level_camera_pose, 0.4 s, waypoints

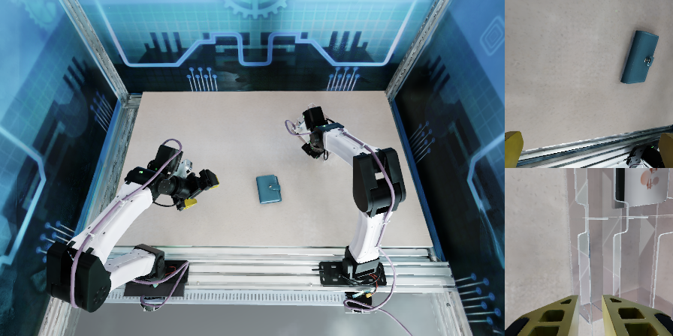R 235 885 594, 19 88 43, 72 -43 55, 16. L -158 814 375, 53 82 20, 76 -57 32, 93. Camera 953, -1 87 50, 100 1 0
R559721398519588543572457555016 L460704344553582520576443532093

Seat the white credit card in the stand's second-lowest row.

R560726400519588544571456555015
